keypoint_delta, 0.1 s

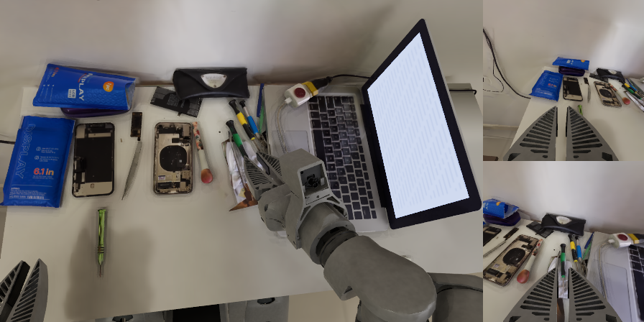R 100 552 198, -29 67 68, 92 0 40, 18. L -233 516 2, -1 48 88, 98 -17 10, 17. Camera 609, 13 93 33, 99 -13 0

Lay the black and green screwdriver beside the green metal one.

R500500500503500502495500498 L490499491505495503496497502
